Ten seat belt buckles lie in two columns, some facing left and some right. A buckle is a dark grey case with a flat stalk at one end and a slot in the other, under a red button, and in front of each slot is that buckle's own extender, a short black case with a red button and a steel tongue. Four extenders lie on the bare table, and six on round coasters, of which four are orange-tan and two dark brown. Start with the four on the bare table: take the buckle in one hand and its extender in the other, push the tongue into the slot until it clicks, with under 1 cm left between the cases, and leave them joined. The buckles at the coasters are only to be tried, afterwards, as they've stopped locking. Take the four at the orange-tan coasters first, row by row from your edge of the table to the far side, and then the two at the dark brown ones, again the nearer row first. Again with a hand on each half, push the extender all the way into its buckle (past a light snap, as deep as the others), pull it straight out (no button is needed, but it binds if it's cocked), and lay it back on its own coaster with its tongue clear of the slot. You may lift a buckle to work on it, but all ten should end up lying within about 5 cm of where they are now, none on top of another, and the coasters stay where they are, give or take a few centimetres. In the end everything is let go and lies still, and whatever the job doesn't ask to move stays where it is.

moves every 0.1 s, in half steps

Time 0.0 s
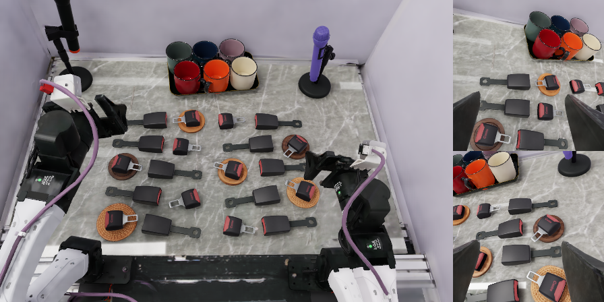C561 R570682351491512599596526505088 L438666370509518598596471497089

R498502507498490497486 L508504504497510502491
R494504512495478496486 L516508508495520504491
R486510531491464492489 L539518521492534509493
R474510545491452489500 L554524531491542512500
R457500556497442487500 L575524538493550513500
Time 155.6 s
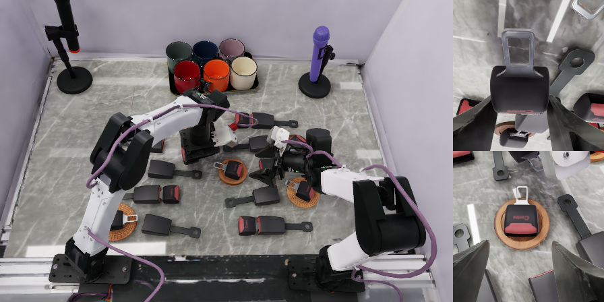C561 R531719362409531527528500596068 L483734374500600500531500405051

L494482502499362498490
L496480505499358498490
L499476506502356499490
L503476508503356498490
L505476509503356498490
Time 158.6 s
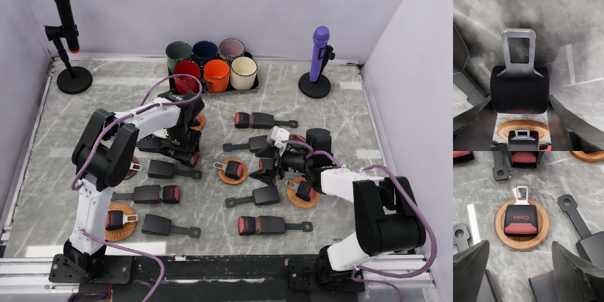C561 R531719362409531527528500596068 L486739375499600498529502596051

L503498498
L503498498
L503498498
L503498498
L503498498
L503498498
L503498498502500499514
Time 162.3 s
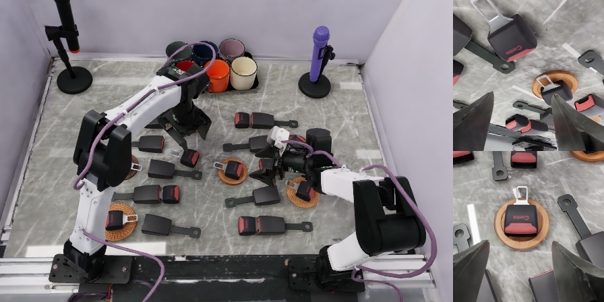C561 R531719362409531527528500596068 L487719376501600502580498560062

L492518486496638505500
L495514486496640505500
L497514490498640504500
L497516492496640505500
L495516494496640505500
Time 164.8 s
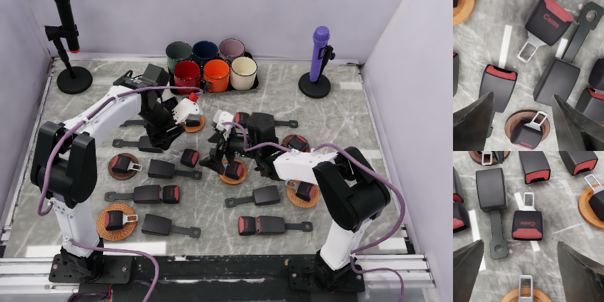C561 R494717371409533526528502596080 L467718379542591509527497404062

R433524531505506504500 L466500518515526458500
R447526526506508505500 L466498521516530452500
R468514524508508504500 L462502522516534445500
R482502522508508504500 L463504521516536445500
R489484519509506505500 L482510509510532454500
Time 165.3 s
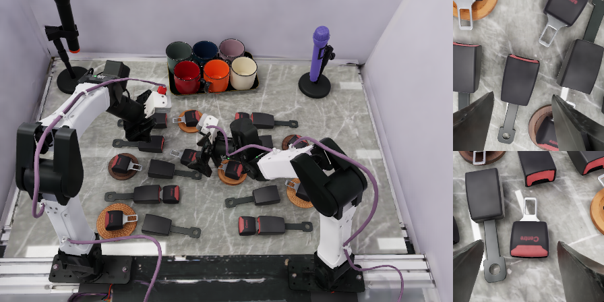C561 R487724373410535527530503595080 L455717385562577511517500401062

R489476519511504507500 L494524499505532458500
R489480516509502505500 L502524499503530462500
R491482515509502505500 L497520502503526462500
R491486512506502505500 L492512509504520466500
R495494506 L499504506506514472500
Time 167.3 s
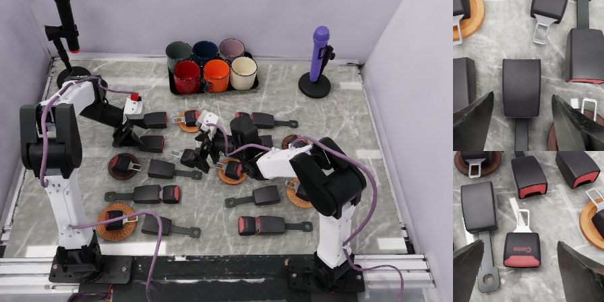C561 R486721375409530529531500595080 L452725386585553496495499400062

hold
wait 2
R502518499 L498514501
R500534500499498498500 L498530501500498503500
R500548500 L498546501
R500550500 L497560500
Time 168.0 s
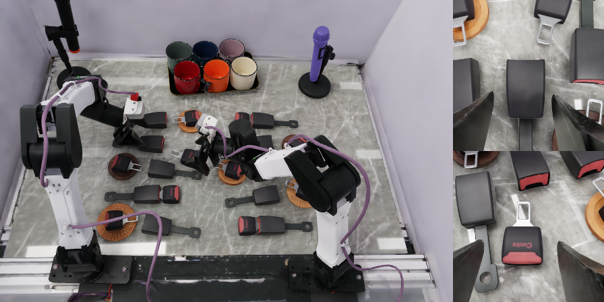C561 R486727375410533529531502595080 L452726387585553497495502400062

R501540502 L498570494
R501532502507498502500 L498572491
R502524499508498504500 L498560494
R502522499505498504500 L498550494
R503516498505498504500 L497540492
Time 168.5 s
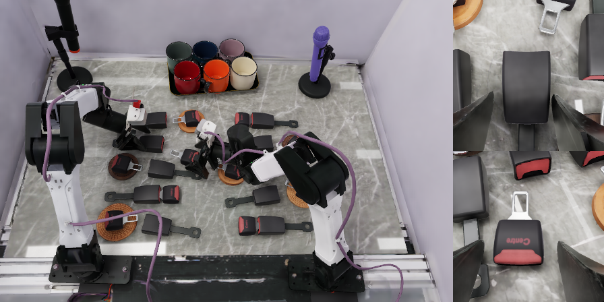C561 R485734376410532529531501595080 L452734388585553497495501400062

R505512494 L497534490
R505506494 L497530487
R507502492 L497526487
R507504492 L497524487
R508506491 L497524487
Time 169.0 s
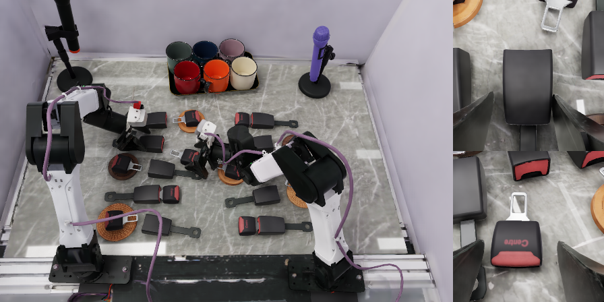C561 R485734376409530529531500595080 L452735388585553497495502400062

R508508491 L497524487
R508508491 L497522490
R505504494 L497514492
R502502496 L496508498
R500498497502498499460 L496502498500500503460
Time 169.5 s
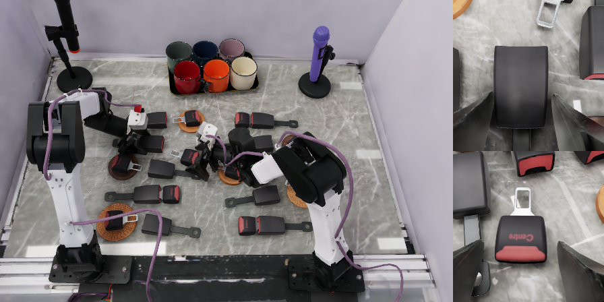C561 R485735375409531528530501595075 L452738386585552496496500400056

R502500499502500499460 L497500500500500503460
R500500500502500499460 L497500500500500503460
R500500500500500500460 L497500500500500503460
R500500500500500500460 L497500500500500503460
R501500502500500500460 L497500500500500503460
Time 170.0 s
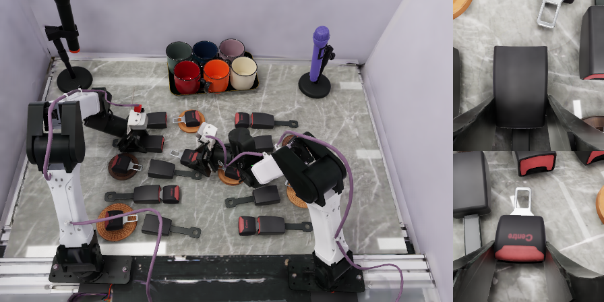C561 R486735375409530528530500595051 L452738386585552496496500400049

R495472509505500504490 L496488505504500502490
R486442518511500507490 L497476512507500502490
R485436519512500509490 L497472512508500504490
R486422518512500509490 L497450512508500504490
R487406520512500509490 L497430512508500504490
R483398521512496509490 L483414513508500501490
R480400523511490507490 L472400516509498498490
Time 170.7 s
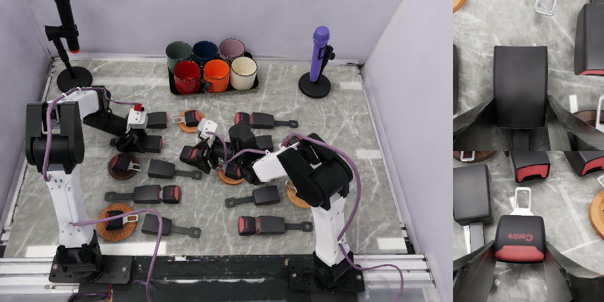C561 R485729376409529528529499596051 L450736386583556495496497400049

R472416532509484505490 L460414521512496496490
R467436536507480502490 L455438517514498495490
R465452543504478502490 L474468505511500494490
R464470545503476500490 L493488498505504494490
R465498540499474498490 L510488500505506494490
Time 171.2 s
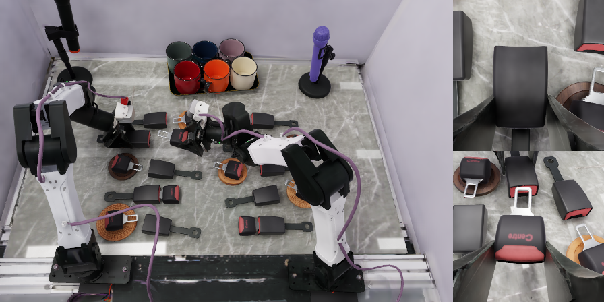C561 R477718383405525519518494598051 L442732387582557499500498400049

R469514534496474495490 L514486499504506492490
R477514523496476495490 L516486501504504492490
R482504516498478497490 L516484501504504492490
R495506506498484497490 L516484501504504492490
R500512500496490498490 L516484501504504492490
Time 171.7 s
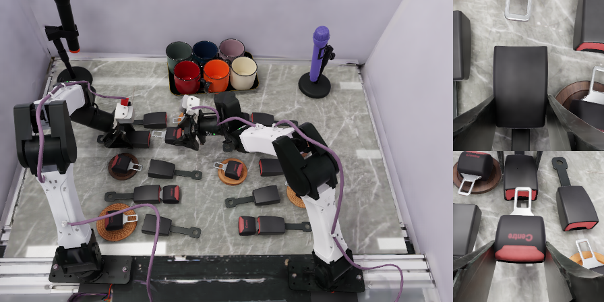C561 R473722386404528507506495600051 L442733387582557498500498400049

R505518496495494496490 L514484502504504492490
R506520498493496498490 L512486503504502492490
R506518498493498498490 L509486505504500492490
R506518498493498498490 L509486508505500494490
R507520499493500498490 L506488508504500495490
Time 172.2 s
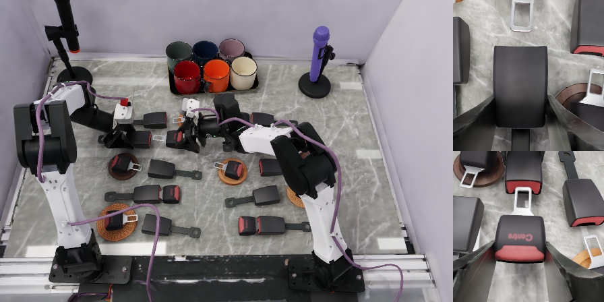C561 R474725386404529505504497600051 L443732386584555498499499400049

R508522497492500496490 L505492506
R508520497493500498490 L502494506
R508516497493500498490 L501496504
R507512499
R506508501
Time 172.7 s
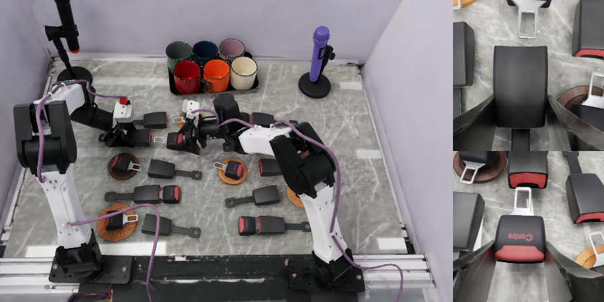C561 R474727385405530504504498600051 L444731387585553499499500400049

R506508501
R506508501
R506506501
R504504499
hold
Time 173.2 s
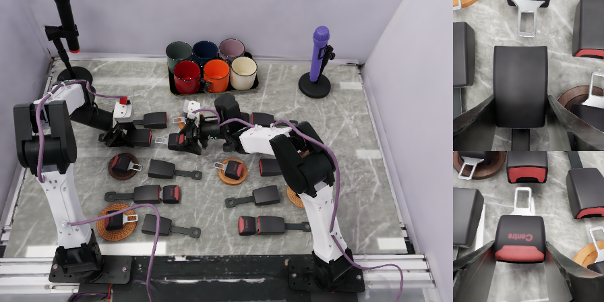C561 R475728385405531504504500600051 L444731387585553499499500400049

hold
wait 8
L506502498
L512502499500504500490
L518502497
L521502494500506500490
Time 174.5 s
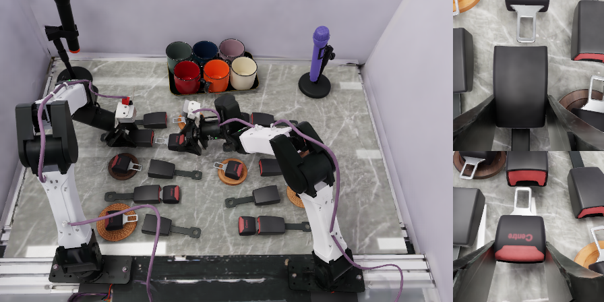C561 R475728385405531503504501600051 L445731387585553497497500400049

L524502494500506500490
L525502493500508500490
L525502493500508500490
L525502493500508500490
L516502495
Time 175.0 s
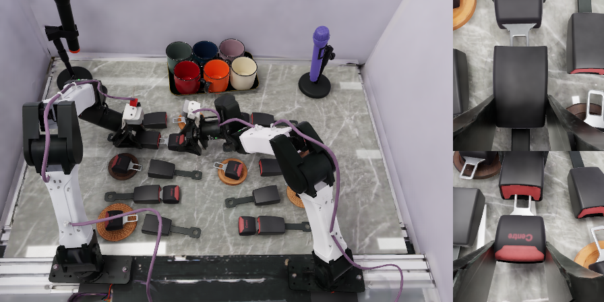C561 R475728385405531503504501600050 L451730385584553492491500400049

L513502497500500500490
L513504500
L514504502500494500490
L518506501500492500490
L519506498498490501490
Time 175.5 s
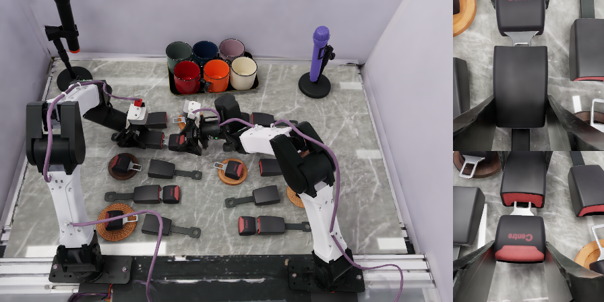C561 R475728385405532503504502600050 L453732386584554493491500400049

R497496502 L518502497500492500490
R496494505 L516496498502494499490
R496492505 L512492496
R495492504 L511494494
R494492502 L509494493
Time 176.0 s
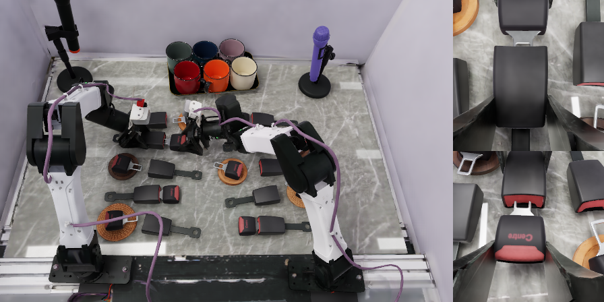C561 R476729385405532504505502600050 L454732386584554495494499400049

R494492502 L509494493
R494492502 L509492493
R494492502 L508494494
R496494501 L506498495
R496496501 L506500495
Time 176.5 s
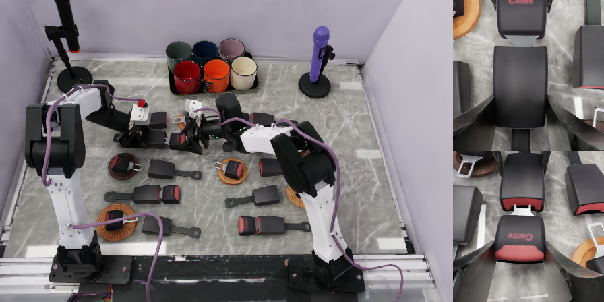C561 R476728386405531504505501600051 L455731386584554496495501400049

L504502495
L504500495
L504500495
L504500495
L504500495
L504500495
L504500495
L502500496
R498496501 L502500496
L502500496
R503478500 L496482498498500494490
R508460501 L491464502497500490490
R512440493497500500490 L496444495493500491490
R517422489494502499490 L502424493493498491490
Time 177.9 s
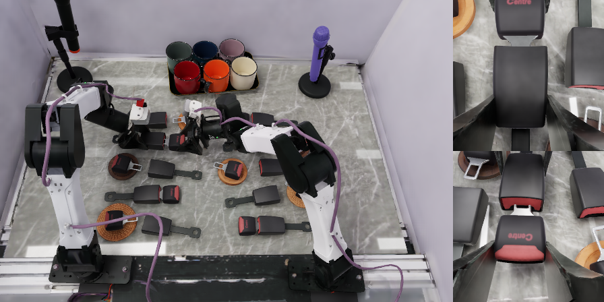C561 R476726384405530501502502600050 L454729384584554494494497400049

R532406476485504497490 L516410478485496491490
R541398461475504497490 L526400462478496492490
R550392446468502497490 L537394446469496496490
R559396436463502498490 L544396436462498497490
R565404427459500499490 L551404425456498499490
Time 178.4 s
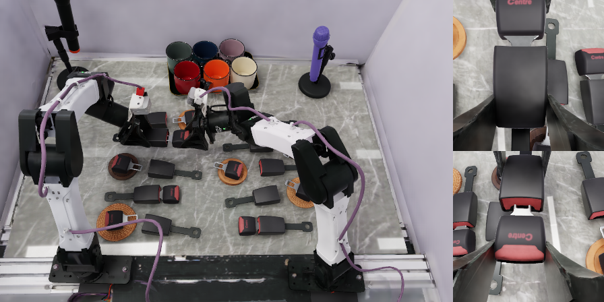C561 R481710377405531497503517599050 L460714377586549489495486401049

R566412421458498497490 L552410420452496500490
R567416420458496497490 L555412417452492500490
R570422421458496497490 L558412418454490500490
R575428417456496496490 L562412417455490497490
R574436413454494495490 L562416414452490497490
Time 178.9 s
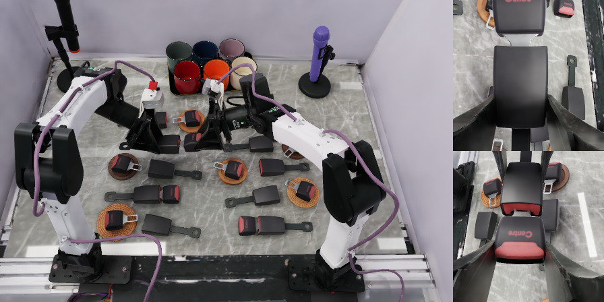C561 R491693365405529488499537593051 L470699362586546480498464407049

R573442411452494494490 L561422415449490496490
R570444411450496494490 L559424416449490496490
R567440413448496492490 L557420420449490496490
R565436414448498492490 L554416423448490495490
R562432417448500492490 L552412430448492495490
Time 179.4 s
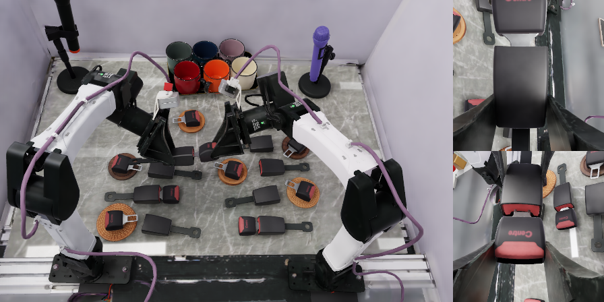C561 R501680351406526478497559581050 L480685346587540471500441419049

R560430418448500492490 L549410432448492492490
R558428418445502492490 L545408435448494492490
R553424418445502492490 L544404439450496494490
R549422419444504493490 L539404442450498494490
R544422420441504492490 L535402447452498494490
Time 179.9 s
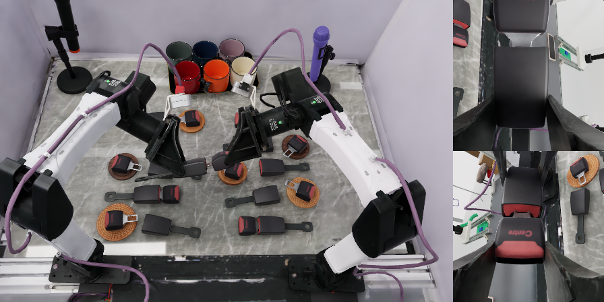C561 R508666339407523472500576565050 L488671332588528461499419441049

R538424422442504494490 L530402457455500494490
R535426425441506495490 L526402465462500494490
R532444437446504496490 L523420477474498495490
R531460448452502497490 L521436488482496493490
R524480466459500496490 L516460505495494496490
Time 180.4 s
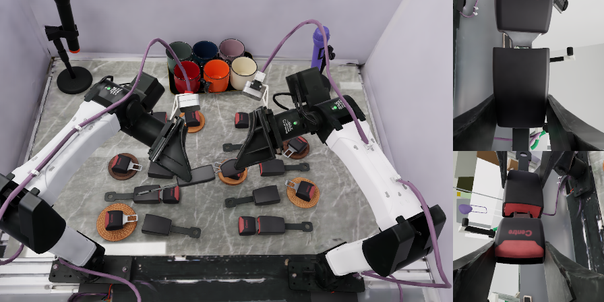C561 R512653329406517470500586551050 L491658321587517453498407463049

R520496477465502494490 L512478519502494496490
R516506485469502493490 L509490528503494498490
R516512488471504492490 L509496531506494495490
R516512488473504491490 L509498531509494495490
R516514488474504492490 L507500532509494495490
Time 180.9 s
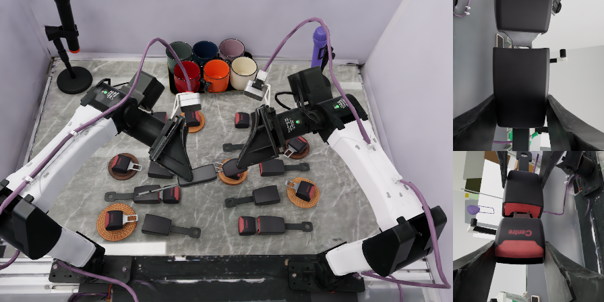C561 R513651328406515470499588548050 L492655320587515453498406466049

R513514487475502491490 L508502529512494496490
R511514484478500492490 L505502526510496497490
R509514483478500492490 L505502519508496497490
R505512484482500493490 L502502516506498498490
R505510486485498494490 L500500513509496498490
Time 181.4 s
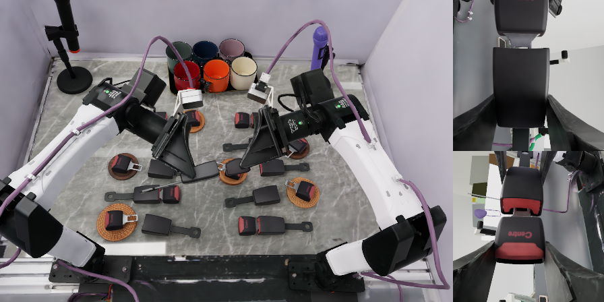C561 R514653328406515470502591541051 L493656322588514454497406465049

R501504489492498496490 L497500510507498499490
R501500494 L498498507507498499490
L496498505
L496498505
R497496502 L497498502
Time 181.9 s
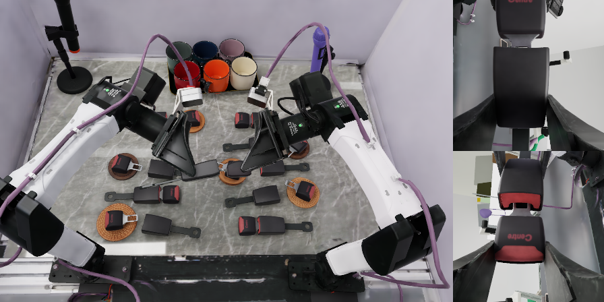C561 R515653327406515469503592538050 L493655323588514455496407463049

R497498502
hold
L502504499
L500504500
L500504500
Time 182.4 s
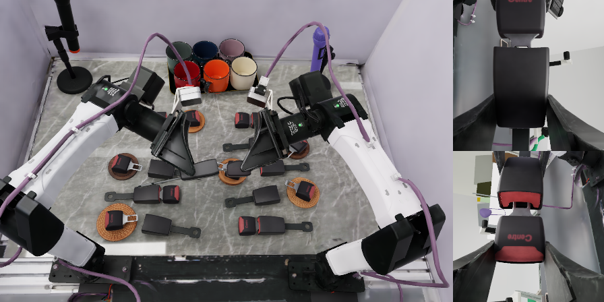C561 R515653327406515469503592538050 L493655323588515455496407462049

hold
hold
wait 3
R504498492499500498490 L505502491497502502490
R508496484498500497490 L508502484495506504490
R510494474496498495490 L513502475494510505490
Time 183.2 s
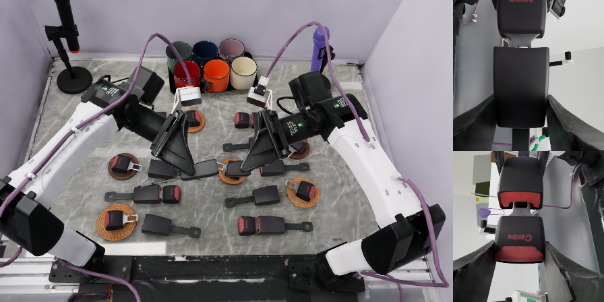C561 R515653327406516469504592538050 L493655323588516455497408462049

R516492465494496495490 L517500467492512503490
R517492464494496495490 L520498464492514503490
R517492467496496495490 L520498467492514503490
R510496477 L517500479496510501490
R506498488 L514502489498506501490
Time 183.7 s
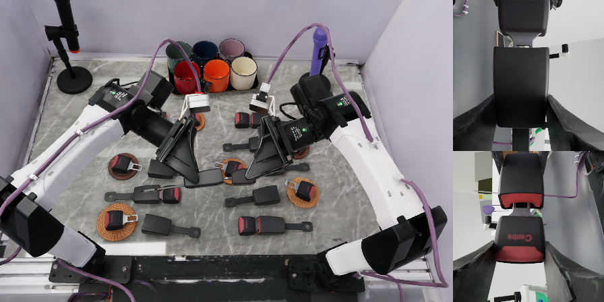C561 R517653322408519467507594534050 L495655319585516449496407464049

R499500496504496502490 L515502496500504500490
R496500498506496505490 L517502499503506498490
R493500501508494507490 L521504504506506495490
R490500500508494507490 L525504506509506493490
R488500501506492508490 L525504506513506490490
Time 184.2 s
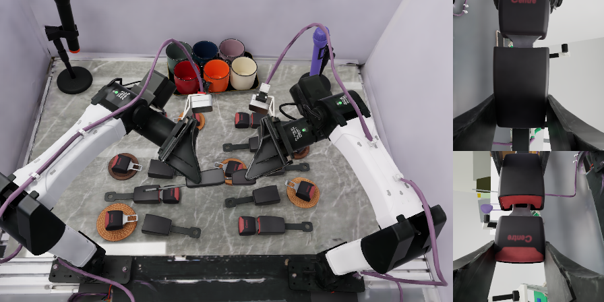C561 R517653322408520466507593535050 L496655319585516449496407464049

R486500501510492510490 L527504509516508488490
R482500503511492511490 L530504510517508487490
R481500505513490513490 L533504510518508484490
R480500503513490513490 L532504508518508484490
R478498504514490515490 L533504510519510483490
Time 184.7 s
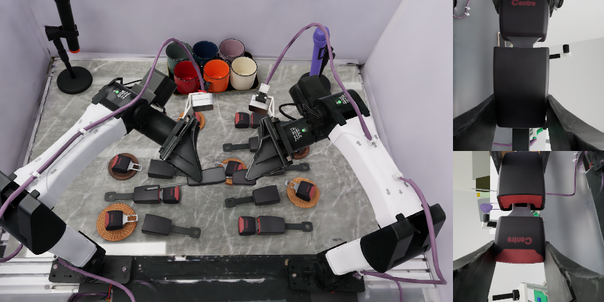C561 R517653322408520466508593535050 L496655320585516449496407463049

R476498506514490515490 L533504507519510483490
R476498506514490515490 L535504509521510484490
R478498507512490516490 L533504507521510484490
R478498507512490516490 L533504507519510483490
R478496507512490516490 L533502507519510483490
R479496509512490516490 L533502507519510483490
R479496509512490516490 L533504507521510484490
R479496509512490516490 L533504507521510484490
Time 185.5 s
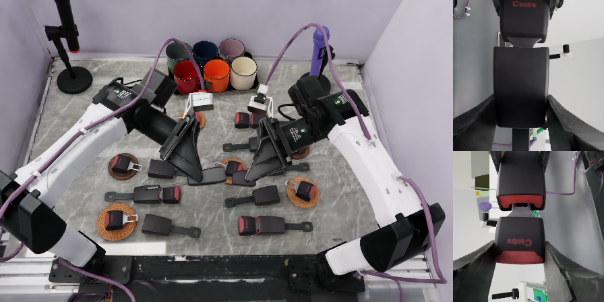C561 R517653321409521465508593536050 L497656320585516449496407463049

R479496509512492516490 L533502507519510483490
R479496509512492516490 L533502507519510483490
R479496509512492516490 L532502506519510483490
R479496509513492517490 L532502506519510483490
R479496509513492517490 L532502506519510483490
R479496509513492517490 L532502506519510483490
R479496509512492516490 L532502506519510483490
R483494508511494514490 L526502500515508486490
R486494508508496514490 L519502495510508490490
R491492507507498512490 L514502492505508494490
R493492508506498511490 L510502487502506496490
R493492508507498512490 L510502487502506496490
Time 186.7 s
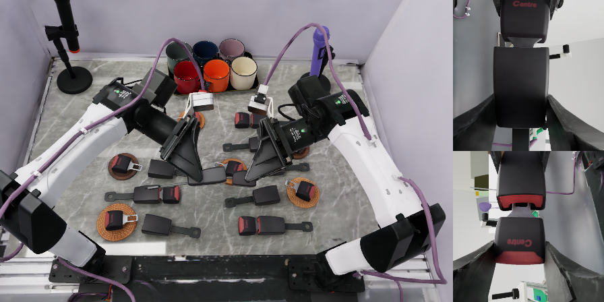C561 R517653321409521466508593536050 L497656320585516449496407464049

R493492511507498512490 L509502485500506497490
R493492511507498512490 L508502484500508497490
R493492511507498512490 L508502484500508497490
R493492511507498512490 L508502484500508497490
R493492511508498514490 L509502485500506497490
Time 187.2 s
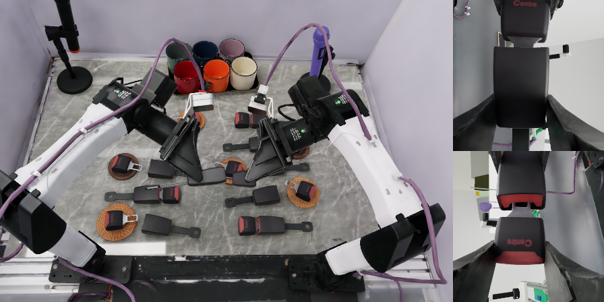C561 R517653321409521466509593535050 L497656320585516449496407464049

R493492511508498514490 L509502485500506497490
R493492511507498512490 L510502487502506496490
R493492508507498512490 L510502490504506495490
R491492507507496512490 L514502492507506492490
R489494509508496514490 L516502495508508491490
R486494508509494515490 L520502497511508489490
R485494509512494516490 L524502499513508487490
R485494509511494514490 L524502499513508487490
R485494509509494515490 L523502500513508487490
R485494509509494515490 L522502498513508487490
R485494509509494515490 L522502498513508487490
R485494509511494514490 L522502498513508487490
R485494509509494515490 L522502498513508487490
R485494509509494515490 L522502498513508487490
R485494509511494514490 L522502498513508487490
R485494509511494514490 L522502498513508487490
R485494509509494515490 L522502498513508487490
R485494509509494515490 L522502498513508487490
R485494509511494514490 L522502498513508487490
R485494509509494515490 L522502498513508487490
R489494506509496511490 L516500498510506490490
R493492501506496508490 L509496495507504492490
R496492498505496506490 L506496495504504495490
R498492494505498504490 L504494495502502496490
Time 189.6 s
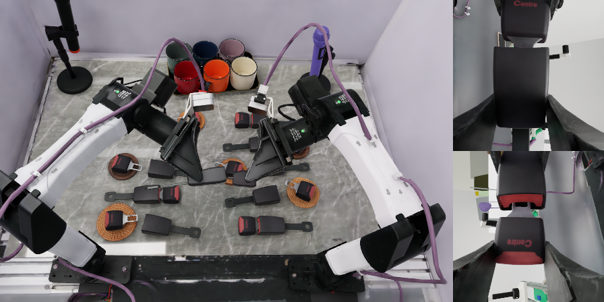C561 R517653321409522466509593536050 L497656320585516449496407464049

R498492494504498505490 L504494495
R498492494504498505490 L504494495
R496492495505498506514 L504494492
R498492494505498506506 L504494492
R496494495504498505506 L504494492
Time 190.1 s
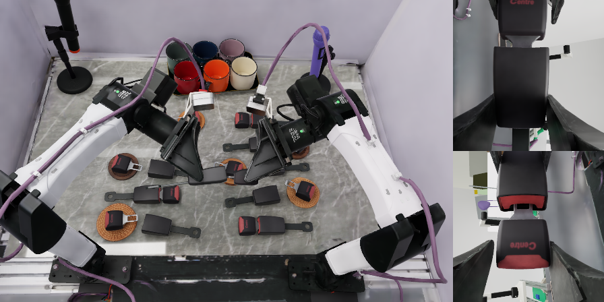C561 R517653321409522465508593537058 L497656321585516450495407463049

R500492497 L503494490
R502492499 L500496490
R503492498 L499496488
R503494498 L499496488
R503494508504502505500 L498496497499500498490
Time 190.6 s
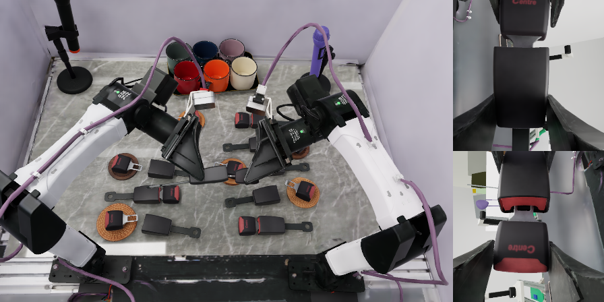C561 R516653320409522465507592538057 L497655321585516450495408462049

R505494519504506505500 L496496508500498497490
R506494534506508505500 L497498525502494496490
R507494545509512505500 L499498538505492496490
R505494539508510504500 L500498536505492496490
R502496542508508504500 L500498543506492495490
